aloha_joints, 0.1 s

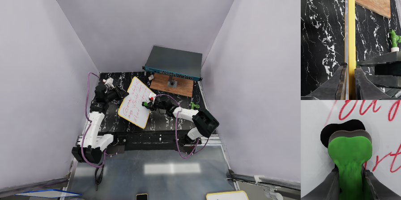R joints 43 86 38 28 -26 -7, 259 30 139, 32 90 -30, 94 -34 -1, 24. L joints -5 57 56 -24 31 -35, 289 180 285, 74 -57 -34, -19 -68 71, 6. Camera -157 6 965, 49 0 -87, -1 -100 -1
[-0.081, 0.989, 0.982, -0.417, 0.547, -0.616, 0.07, 0.751, 1.504, 0.668, 0.494, -0.462, -0.125, 0.26]

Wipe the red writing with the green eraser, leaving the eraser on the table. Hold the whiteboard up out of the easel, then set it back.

[-0.081, 0.989, 0.982, -0.417, 0.547, -0.616, 0.00, 0.652, 1.614, 0.796, 0.436, -0.607, -0.191, 0.00]
